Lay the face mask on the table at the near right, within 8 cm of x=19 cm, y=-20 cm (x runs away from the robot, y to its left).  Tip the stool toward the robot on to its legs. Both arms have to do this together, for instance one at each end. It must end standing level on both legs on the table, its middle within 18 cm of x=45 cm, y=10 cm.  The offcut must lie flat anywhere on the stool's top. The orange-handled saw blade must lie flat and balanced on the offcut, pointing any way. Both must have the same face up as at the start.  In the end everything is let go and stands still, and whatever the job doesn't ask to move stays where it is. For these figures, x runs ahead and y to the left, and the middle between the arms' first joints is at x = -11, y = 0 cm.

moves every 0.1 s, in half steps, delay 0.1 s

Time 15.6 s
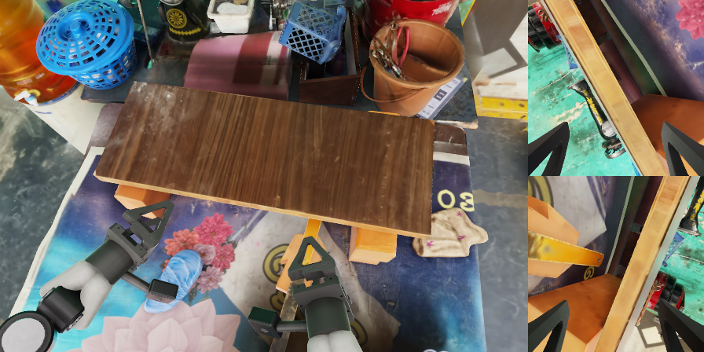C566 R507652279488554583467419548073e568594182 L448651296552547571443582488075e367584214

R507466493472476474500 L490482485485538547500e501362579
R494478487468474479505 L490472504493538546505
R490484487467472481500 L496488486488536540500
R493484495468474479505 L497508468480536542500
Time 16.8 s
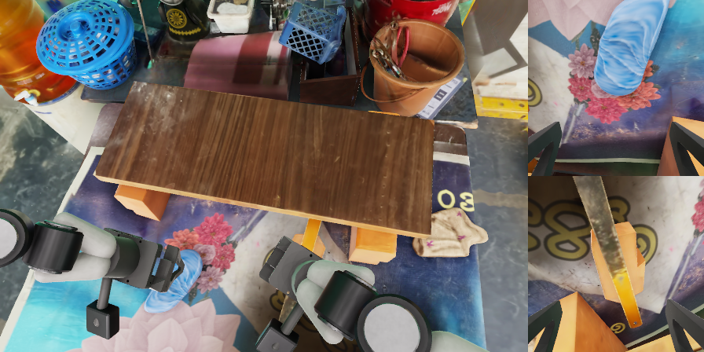C566 R504654272494599513415488551087e573568213 L444658277514599506407511536087e370574234

R486506512478480487500e475510557 L510506496492526526500
R489502510485486492500 L508508489493518517500
R491500506489490496500 L511506492495512509500
R495498505496496499500 L504500501499506506500
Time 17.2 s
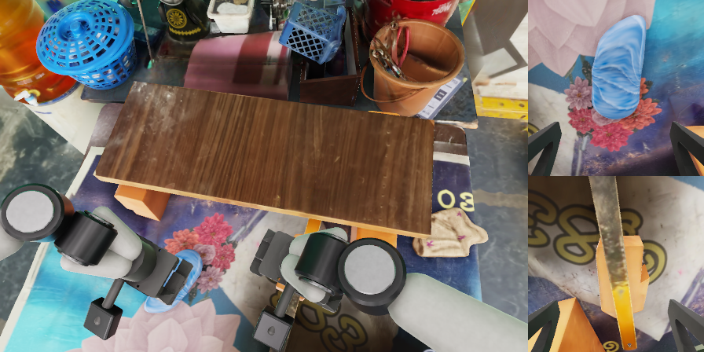C566 R502656273500600500410500543088e569571221 L445659276501600501412500548087e375580240

R499496508
R497494507 L504500499
R499494506
R499496506
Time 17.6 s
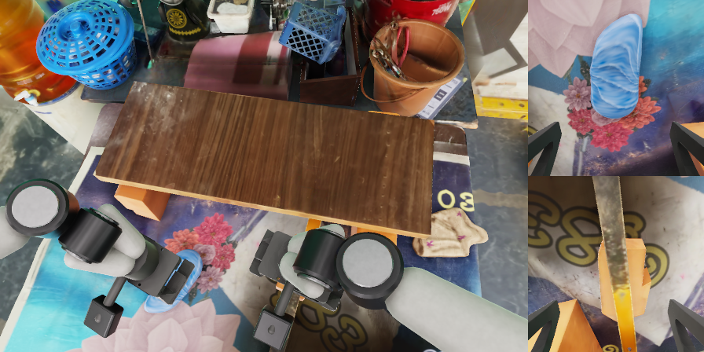C566 R503656273500600499410500543088e569571221 L445659276500600501413499549087e376580241

R499496504
hold
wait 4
R498512500 L500510500
R498524500 L500520498
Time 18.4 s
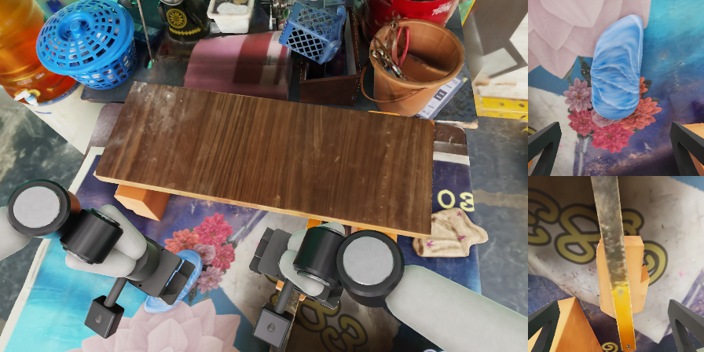C566 R502656274500600500410500543088e569572222 L445659276499600501413499549087e377581241

R498532500 L502526498
R497536496 L504528497
R495536497 L506526499
R497526496 L504516497
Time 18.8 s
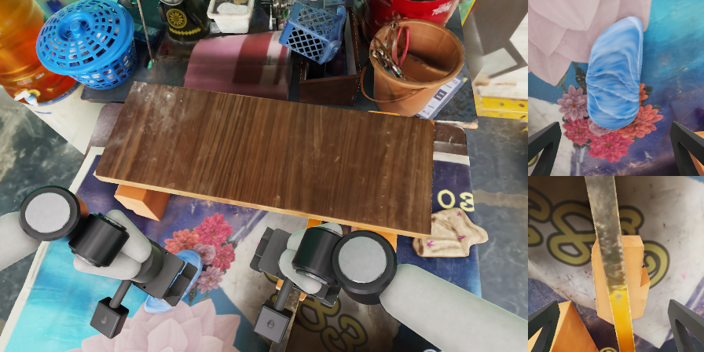C566 R502661275500600500410500543088e568574223 L445665276498600501413498549087e378584240

R497526494498500500495 L502516500
R497530494500498500495 L503520504
R499536494 L502528502
R497538492 L504528499
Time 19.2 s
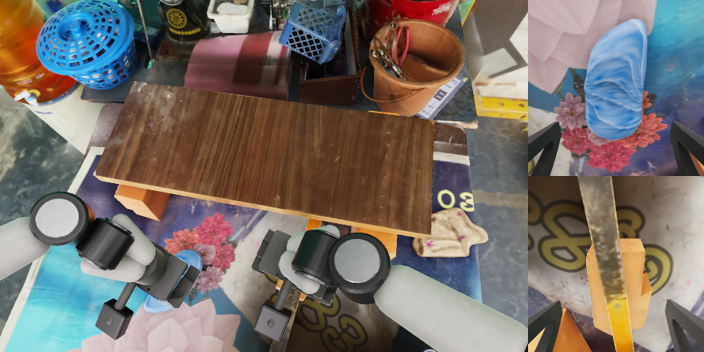C566 R502665276500600500410500543084e567577223 L445669275498600501413498550087e379587240

R495538495 L504528501
R497532494 L505520503
R497530492 L505520503
R499532492 L503522504
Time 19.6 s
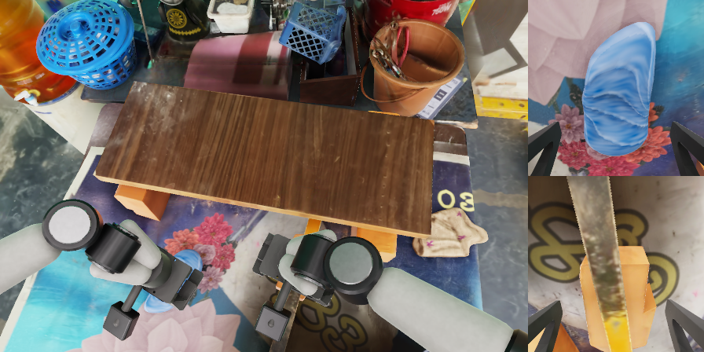C566 R502670276500600500410500543084e565581224 L445674275498600501413498550087e380591239

R499536492 L502528502
R499528492 L504518499
R497526492 L504514501
R497526494 L503516506
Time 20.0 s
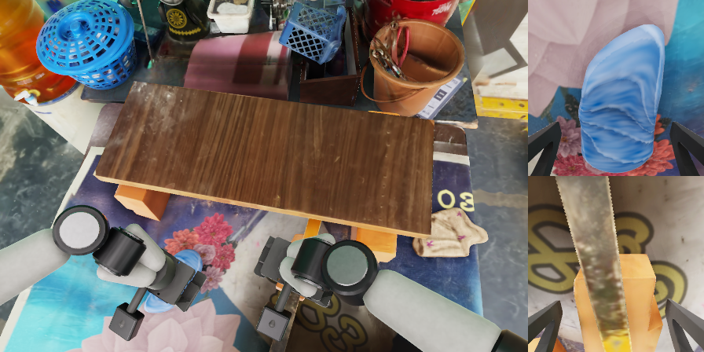C566 R502675276500600500410500543084e564583224 L445678275498600501413498550087e381594238

R499530492 L501520504
R501528492 L502518502
R499518494500500500460 L502508502499498496460
R499510494500500498460 L503502504499496496460e498496502
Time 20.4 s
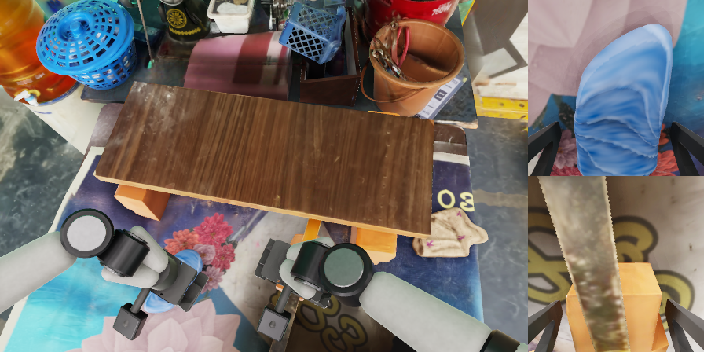C566 R501679275500600500410500543069e563585224 L445681275499600500413499549074e382596237

R501506496500500498460 L499500504500498498460
R499506494500500500460 L499500504502498500460
R499506494500500500460 L499500504502498500460
R501506494500500498460 L498500502500498500460
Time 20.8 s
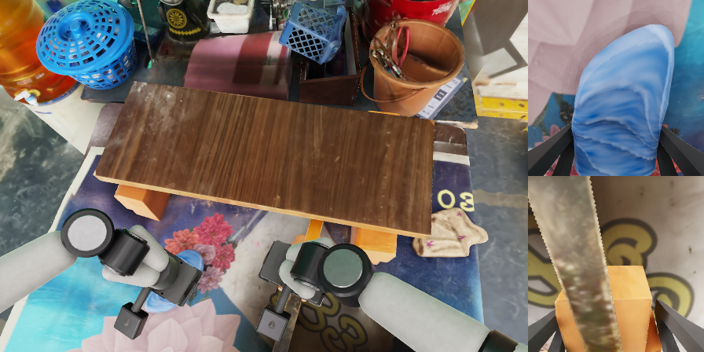C566 R501679276500600500410500543067e563585224 L445681275499600500413499549061e382596238

R501494494 L498488502
R501482496 L500474500
R499480496 L498476502
R498472500 L499476504
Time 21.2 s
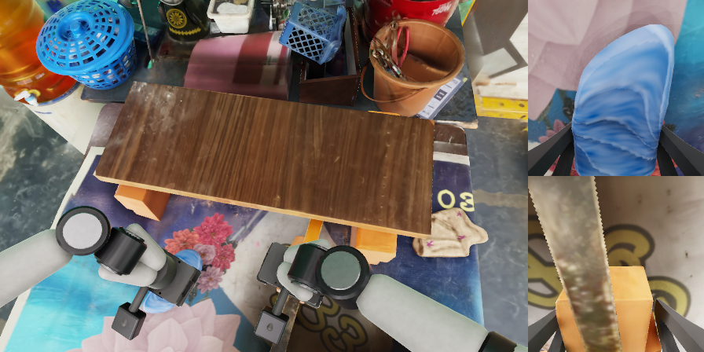C566 R500678274500600500409500542066e563585224 L445678275500600500413500549061e381594238

R503468504 L498474500
R498464502 L500468502
R500470502 L499474504
R500482502 L498486502
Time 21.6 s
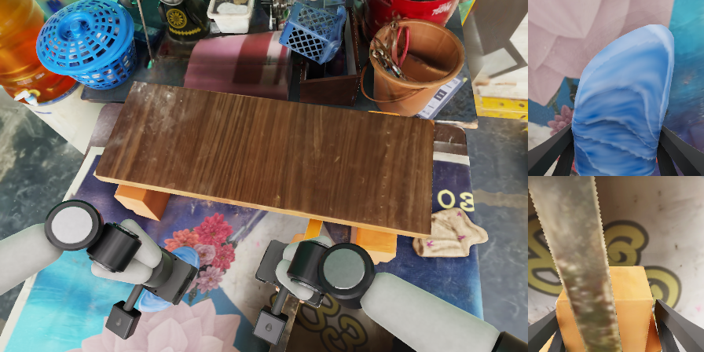C566 R500672275500600500409500542066e564582224 L445673276500600500413500549061e380591239

R500492502
R498496502
R498496502
R500496500
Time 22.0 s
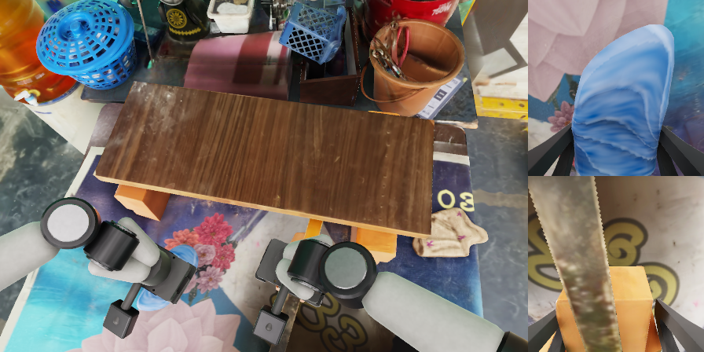C566 R501672275500600500409500542066e565582224 L445673276500600500413500549061e380590239

R500496500
R498496502
R498496500
hold
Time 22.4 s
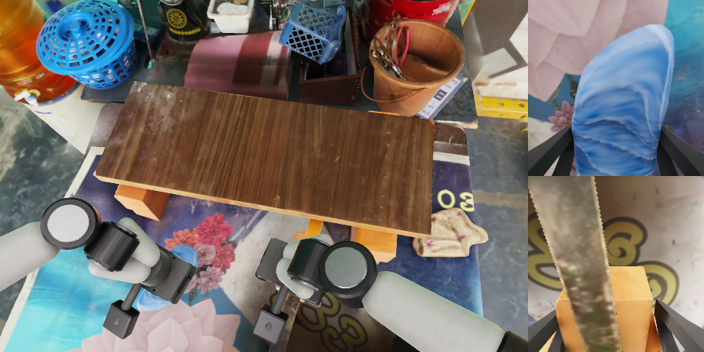C566 R501672275500600500410500543066e565581224 L445673276500600500413500548061e380590239

hold
hold
hold
R497500478
R491498459
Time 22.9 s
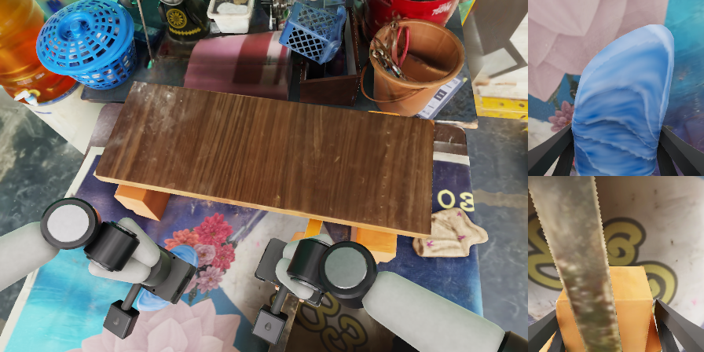C566 R500671274500600500410500543066e565581223 L445673276500600500413499548061e380590239

R484498424
R485498407
R482492389
R483484395498498500490
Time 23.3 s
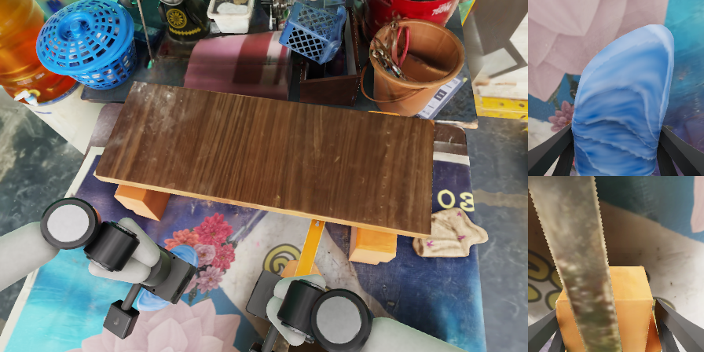C566 R496670255500600500409500542066e568578217 L445673276500600500413499548061e380590239

R490442437500494500490
R498410472502490500490
R505388507506488499490e514406500
R507388505502488498490e509398503
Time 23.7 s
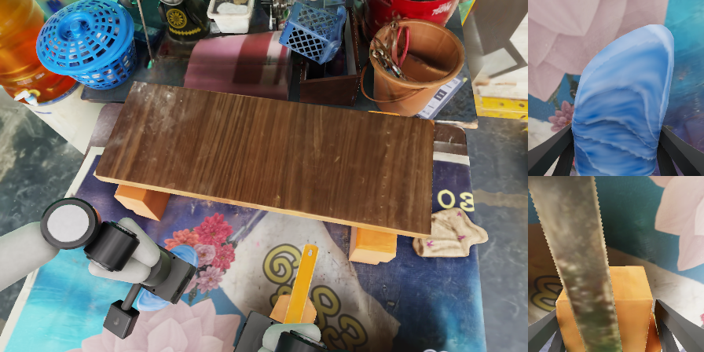C566 R494654246499600499407500538066e572569213 L445673276500600500413499548061e380590239

R512398537502486498490
R514406565504484499490
R521444592504486499490
R527478603502488498490e483472545
